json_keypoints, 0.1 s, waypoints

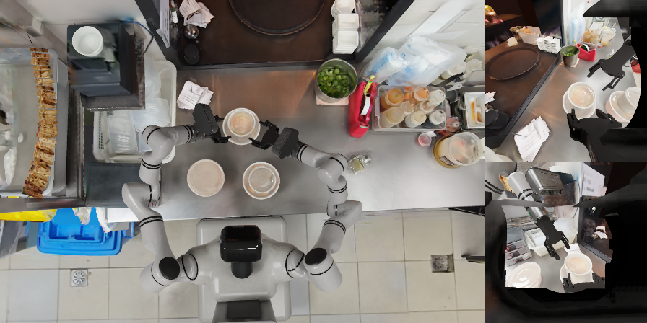R 432 -74 199, 45 65 -62, 83 -56 1, 62. L 448 47 199, 21 -56 -80, -94 -35 0, 62. Camera 201 -3 1537, 10 -1 -100, -4 -100 1
{"right": {"points": [378.1, -151.7, 272.6, 398.3, -51.0, 198.2, 465.9, -97.3, 199.1]}, "left": {"points": [422.6, 113.6, 295.2, 409.3, 32.6, 198.5, 486.2, 61.1, 198.9]}}

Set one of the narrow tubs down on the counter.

{"right": {"points": [380.3, -149.9, 248.0, 400.7, -49.1, 173.9, 468.1, -95.8, 174.1]}, "left": {"points": [424.0, 112.3, 273.3, 410.6, 31.2, 176.8, 487.5, 59.8, 176.9]}}
